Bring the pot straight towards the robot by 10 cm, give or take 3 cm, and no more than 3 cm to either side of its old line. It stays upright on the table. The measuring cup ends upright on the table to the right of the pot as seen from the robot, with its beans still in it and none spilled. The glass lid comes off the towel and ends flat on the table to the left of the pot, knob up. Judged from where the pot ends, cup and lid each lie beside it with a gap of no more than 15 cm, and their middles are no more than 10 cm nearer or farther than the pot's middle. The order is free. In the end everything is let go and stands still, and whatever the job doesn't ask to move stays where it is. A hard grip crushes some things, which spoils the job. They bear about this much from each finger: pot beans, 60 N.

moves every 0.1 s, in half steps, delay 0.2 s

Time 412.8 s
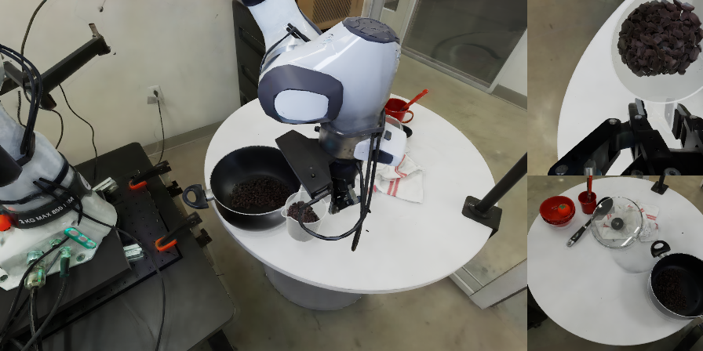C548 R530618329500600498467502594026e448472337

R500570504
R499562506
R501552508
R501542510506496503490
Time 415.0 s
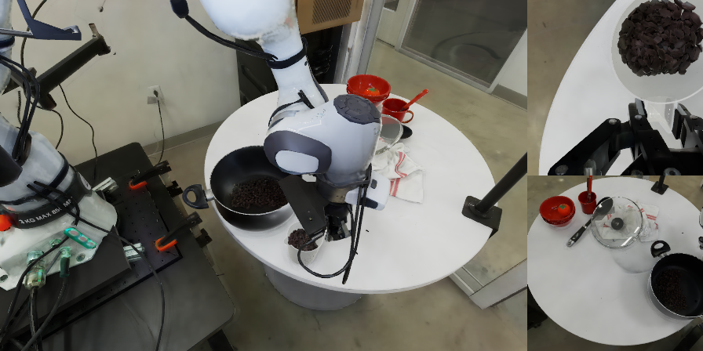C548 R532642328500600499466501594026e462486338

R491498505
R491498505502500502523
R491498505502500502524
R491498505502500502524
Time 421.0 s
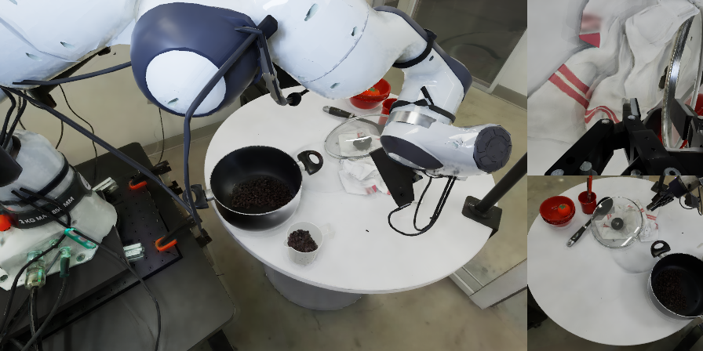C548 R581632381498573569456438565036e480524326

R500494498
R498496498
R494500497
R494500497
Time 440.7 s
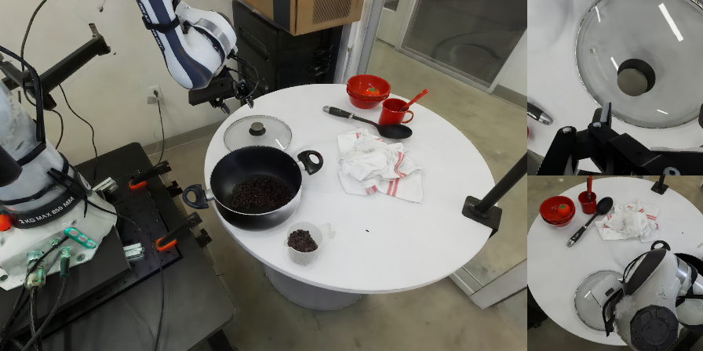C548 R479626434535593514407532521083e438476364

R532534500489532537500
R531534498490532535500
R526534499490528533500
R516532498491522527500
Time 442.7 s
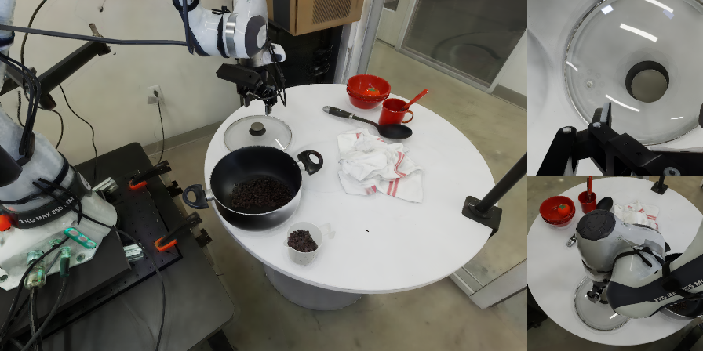C548 R490630436500600500419500558083e454487357

hold
R498496500
R498496500
R498496498
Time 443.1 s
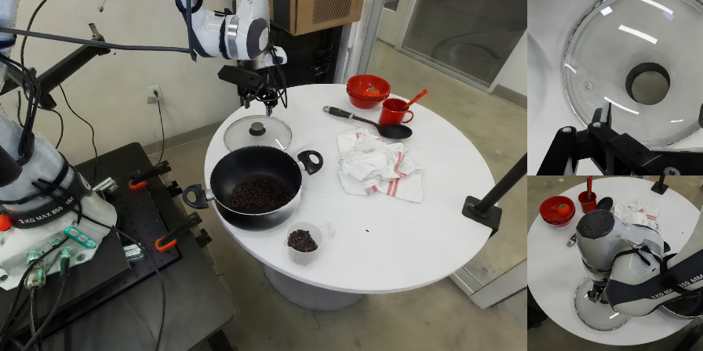C548 R490631436499600500419499558083e455488357

R500496498
R500496498
R500496498
R500496498
R500496498
R500496498
R500496498
R500496498
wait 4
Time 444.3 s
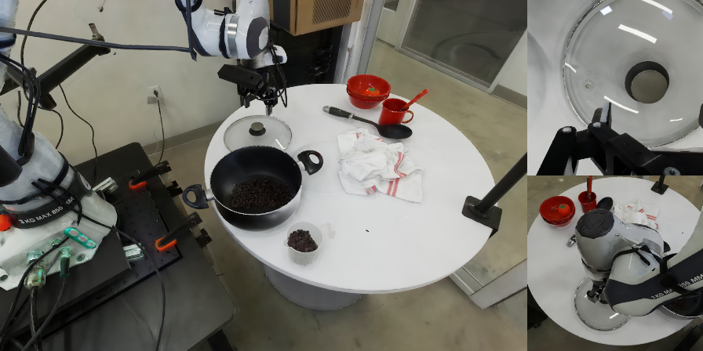C548 R490630437499600500419499558083e455487357

hold
R498502496
R498502496
R500502496
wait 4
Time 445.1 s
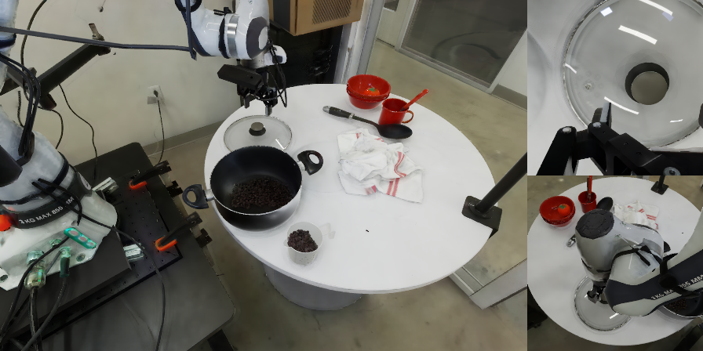C548 R490630436499600499419500558083e455487357

hold
R498514500
R496528500
R492548497
R492562501
R493568505
R497558510
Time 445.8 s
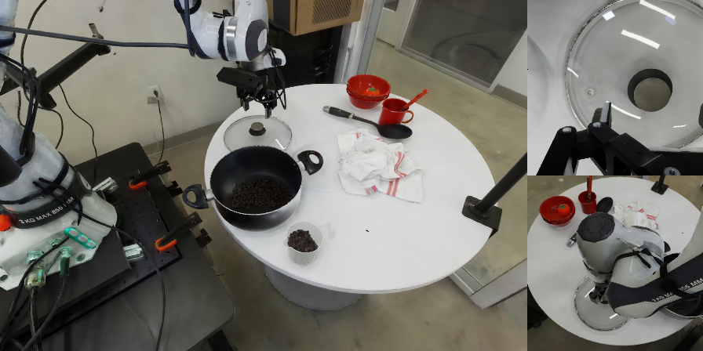C548 R489633434499600498419501558083e455488358

R501552512
R504546515
R508544517
R510544519504498497500
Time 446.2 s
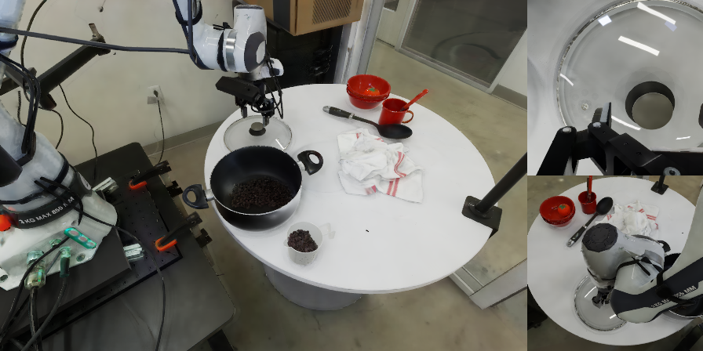C548 R487639433498600498419500559083e456491361

R510538519504498497500
R512538520
R512538520
R512540520
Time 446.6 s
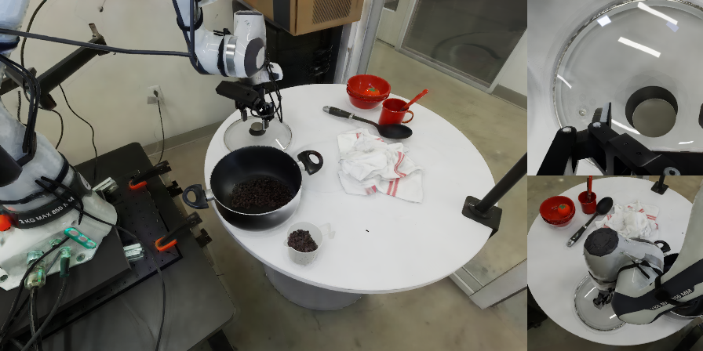C548 R487642433498600498419500559083e456492362

R510538519
R510534519504498498493
R510528519504498498493
R510524519504498497495
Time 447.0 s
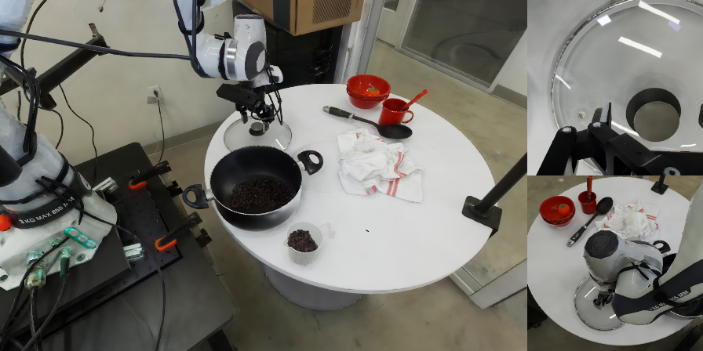C548 R487644433498600498419500559081e457494363

R510522519
R510522517
R506522515
R505518511
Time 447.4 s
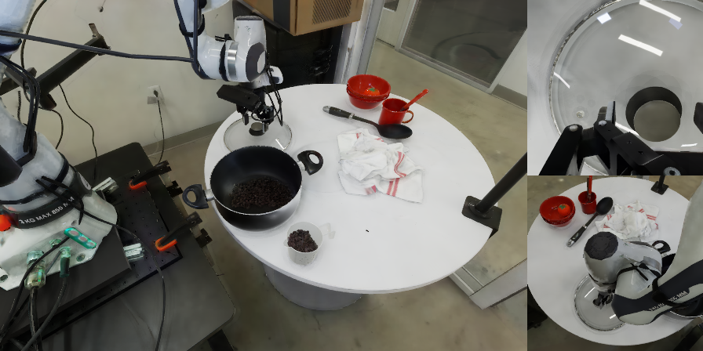C548 R488645434500600499419501559075e457495363

R503510506
R504502502
R502496500
R500494498500500500460
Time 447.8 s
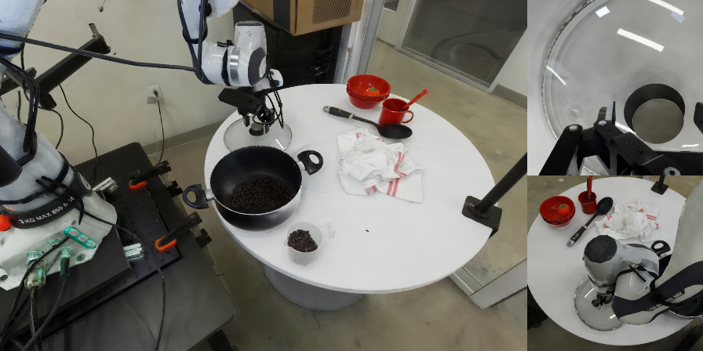C548 R488648435500600500419500558075e458498364

R498494498500500500460
R498494496500500500460
R498494496500500500460
R498496496500500502460
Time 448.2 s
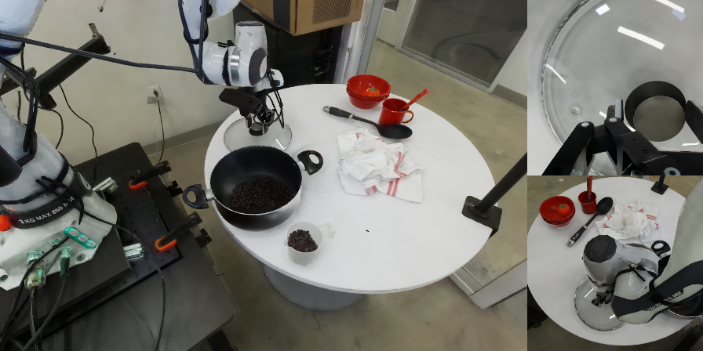C548 R489648436500600500419500558057e458498364

R497500492498500502460
R497500492498500502460
R497500492498500502460
R497500492
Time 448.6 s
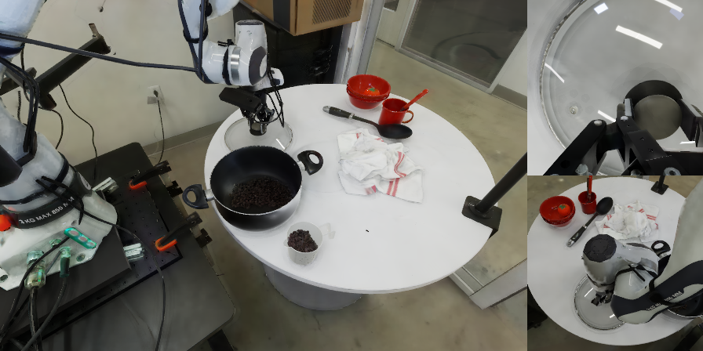C548 R489647436500600500419500558046e458498364

R497500492
R497500494
R497500494
R497500496
R497500496
R497500496
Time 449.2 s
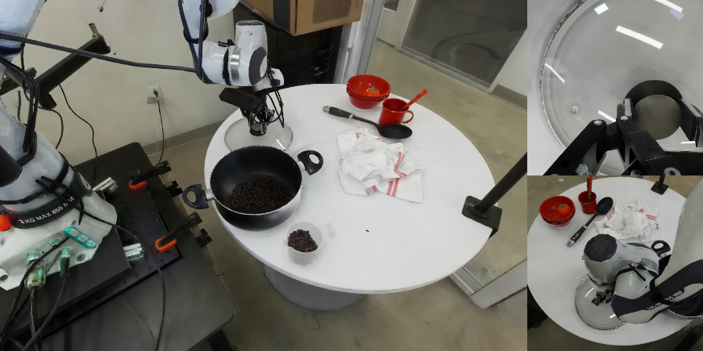C548 R489647436500600500419500559046e458498364

R497500496
R497500496
R497500496
R496500498
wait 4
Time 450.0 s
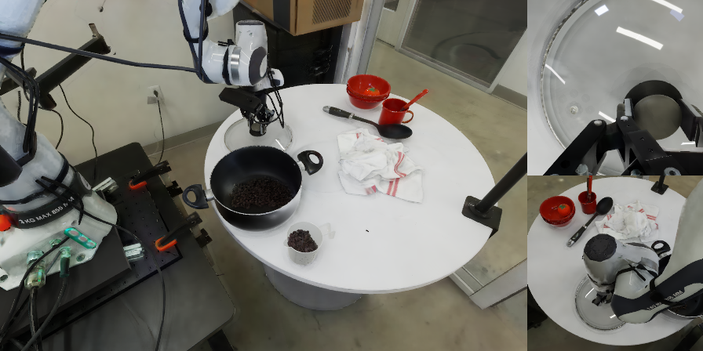C548 R489647435500600499419500559046e458497363

R492486497
R487472494
R464468484
R446464477
R430464475
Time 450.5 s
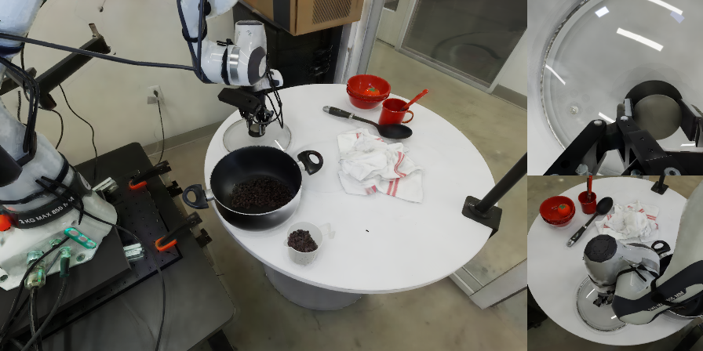C548 R486647433499600498418500558046e458496363

R428464479506502497490
R446466493509504493490
R460466499511504491490
R471468505511504491490
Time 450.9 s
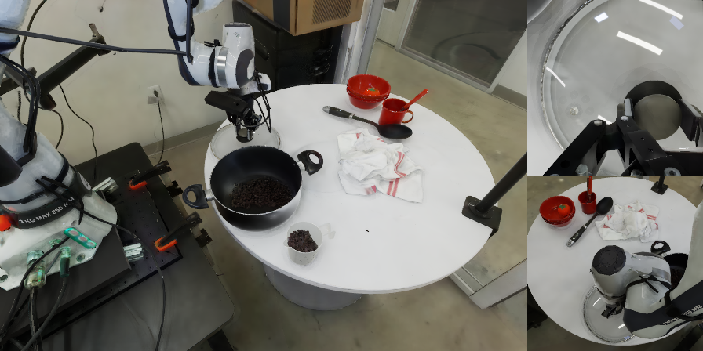C548 R474647426496600495418499557046e455492362

R479468508511504489490
R485470510511504489490
R496470518511504489490
R503476523513504492490
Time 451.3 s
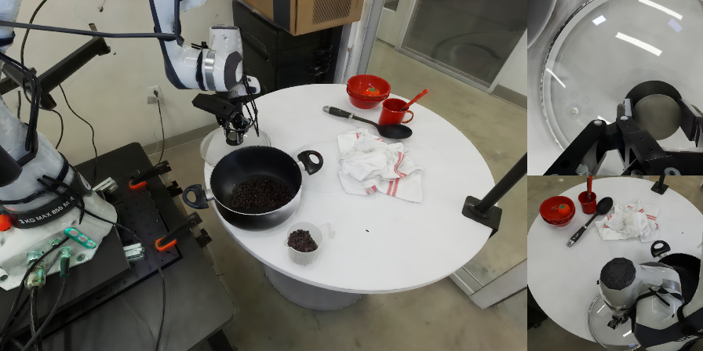C548 R468647423495600494418500557046e452489363

R509482527513502492490
R511486529513502490490
R511488529513502490490
R509494529511502491490
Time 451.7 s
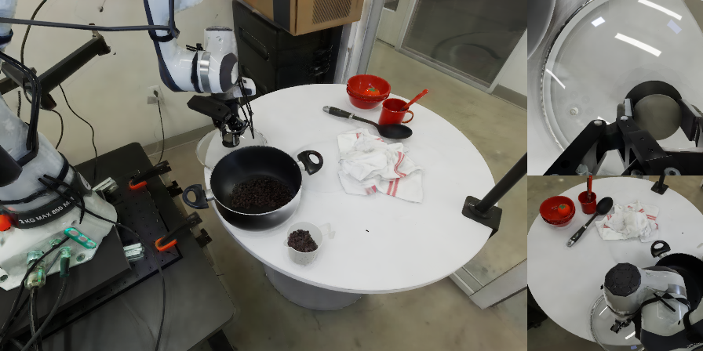C548 R466647421496600494418500557046e451488363

R509498529511502493490
R509498529511504493490
R509498529511504493490
R509498529511504493490
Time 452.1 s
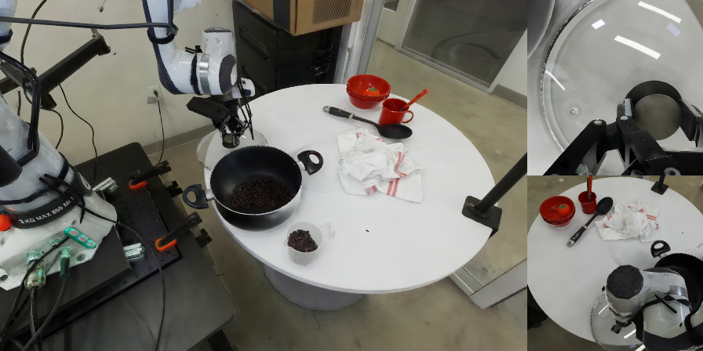C548 R466647421497600495418500557046e450488364

R509498529511504493490
R509498529509504493490
R509498527509502495490
R508498521506502497490
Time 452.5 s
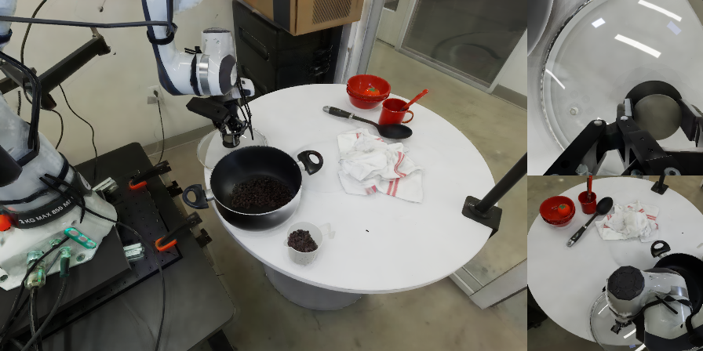C548 R466647421498600496418500557046e450488364

R508498517
R508498513
R507498509
R505498507
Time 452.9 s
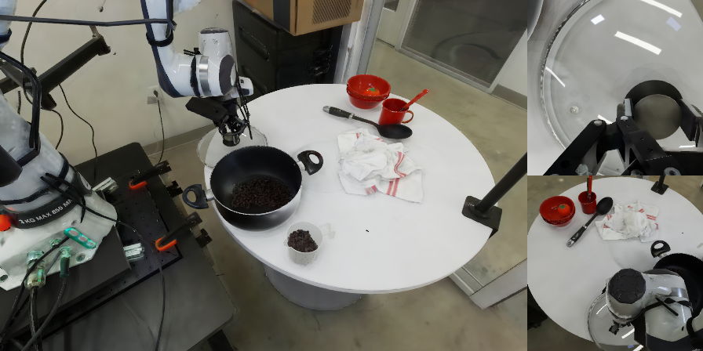C548 R467647424500600499419500558046e449488365

hold
hold
hold
hold
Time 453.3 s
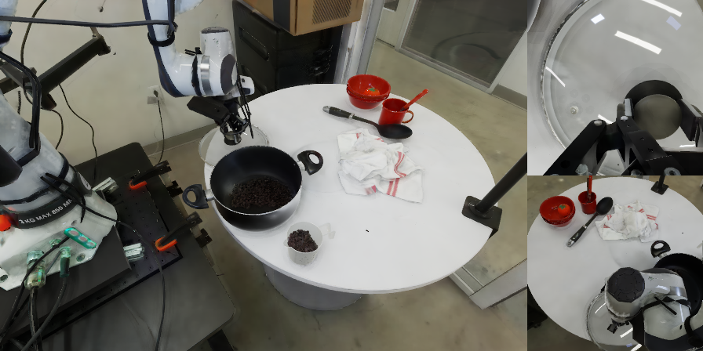C548 R467647425500600500419500558046e450488366

hold
R498500498500500502530
R498500498500500502530
R498500498500500502530
R497500496500498502521
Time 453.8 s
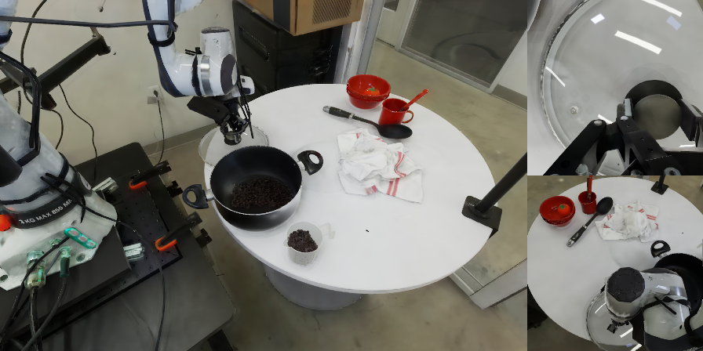C548 R468647425500600500419500558054e450488365

R497502494498498502512
R495502493
R495502493
R495502493
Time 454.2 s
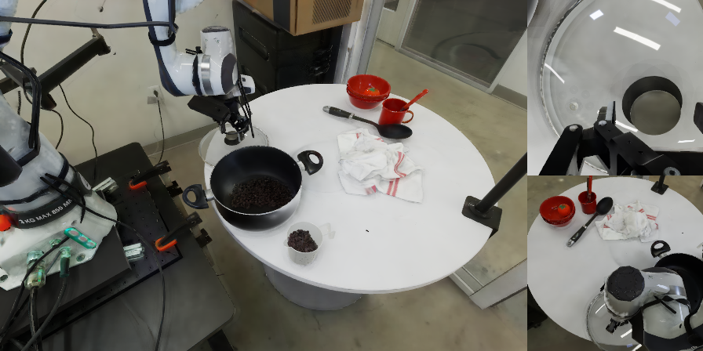C548 R468647425500600501419500558075e450488365

R495504493
R497502494
R498502496
hold
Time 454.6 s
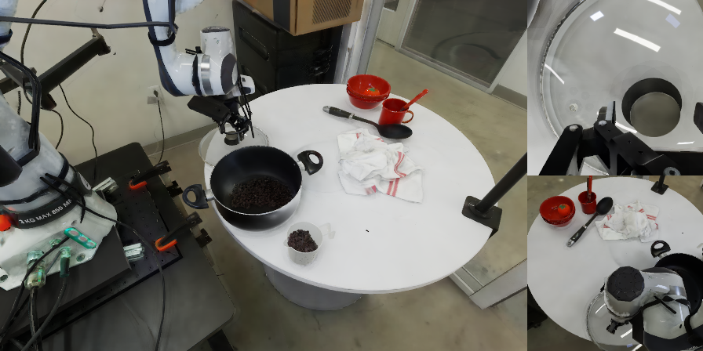C548 R467647425500600500418500558075e450488365

hold
R500480500
R500460500
R500418500
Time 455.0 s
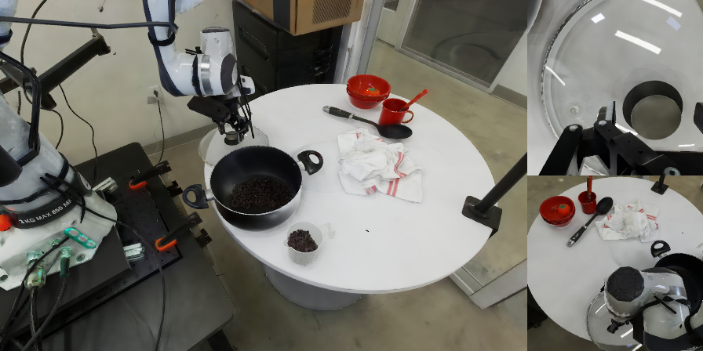C548 R467647424499600499418500558075e450487364

R502380496
R503354492
R502342486
R498366482
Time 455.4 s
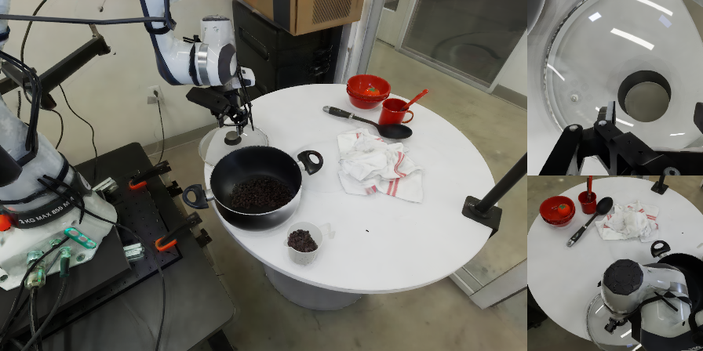C548 R467636427498600500418498558075e447481359

R496392479
R494434481
R496466485
R497486490
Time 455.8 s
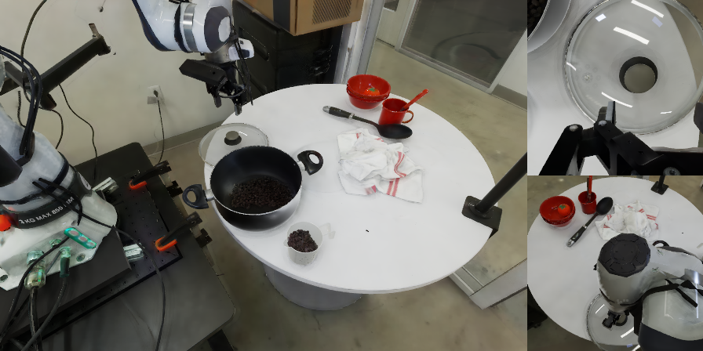C548 R468619426499600499418500557075e440471352

R499494494
R500494496
R502492498
R502492500
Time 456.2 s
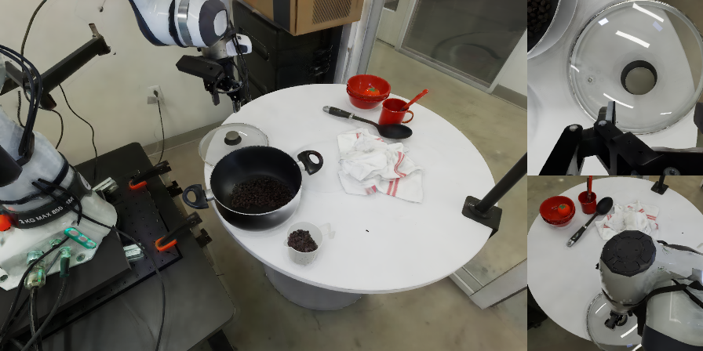C548 R467618425499600499418500557075e438469350

R502492500
R500494500
R500496500
hold
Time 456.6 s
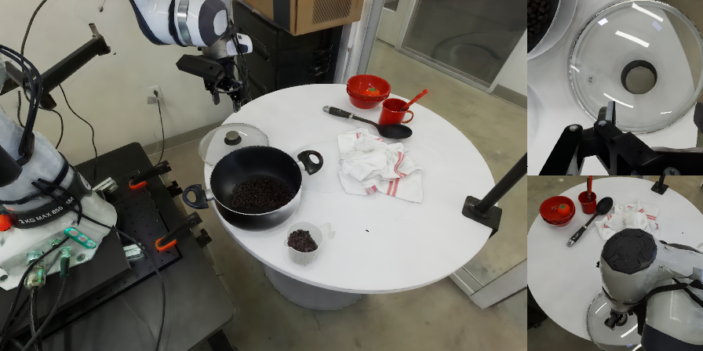C548 R467617425499600499418500558075e438469350

hold
hold
hold
hold
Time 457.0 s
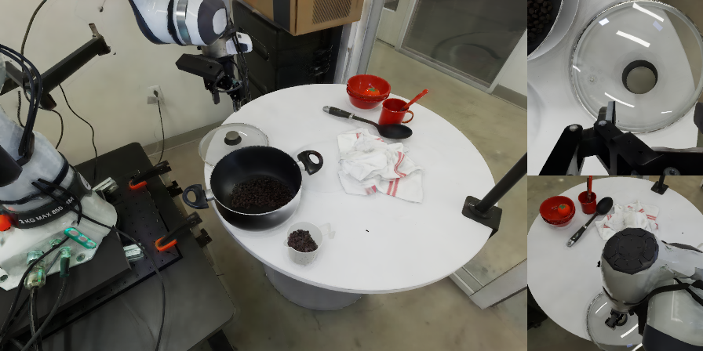C548 R467617424499600499418500558075e437469350

hold
hold
hold
hold
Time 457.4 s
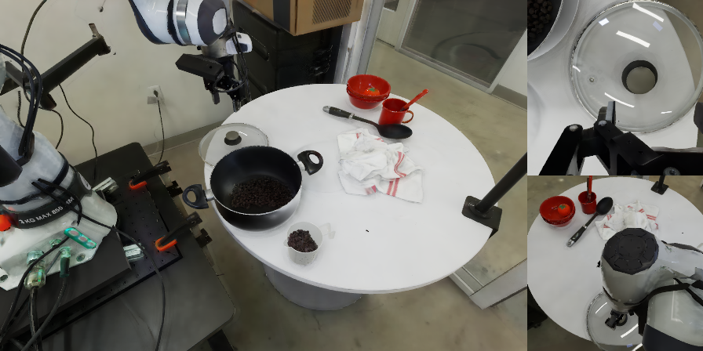C548 R467617424499600499418500558075e437469350

hold
hold
hold
hold
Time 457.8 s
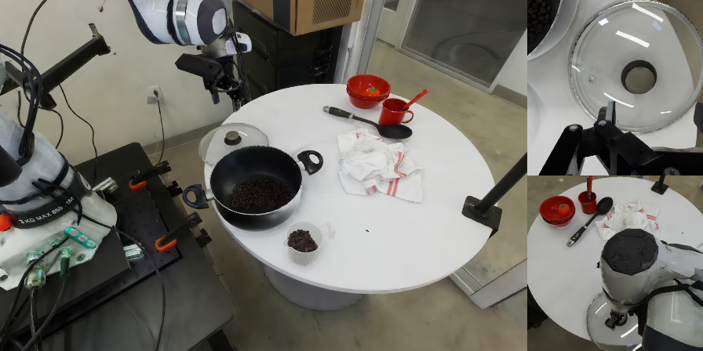C548 R467617425499600499418500558075e437469350

hold
hold
hold
hold
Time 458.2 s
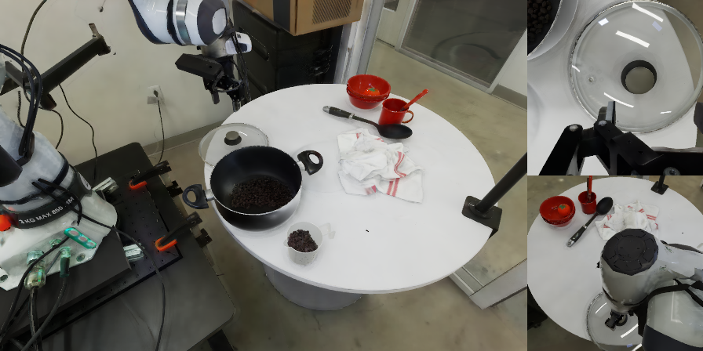C548 R467617425499600499418500558075e437469350

done
